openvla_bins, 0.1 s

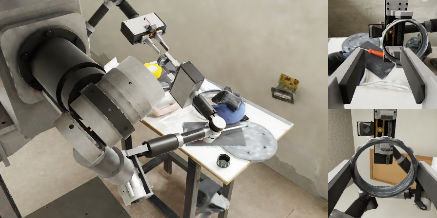R 6 -169 1092, -58 -74 33, -23 54 81, 56. L -7 -220 1124, 59 74 -34, -78 39 -50, 32. Camera 795, 0 -78 -62

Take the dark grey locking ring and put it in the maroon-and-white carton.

126 127 128 127 128 128 45 128 128 127 127 128 127 93
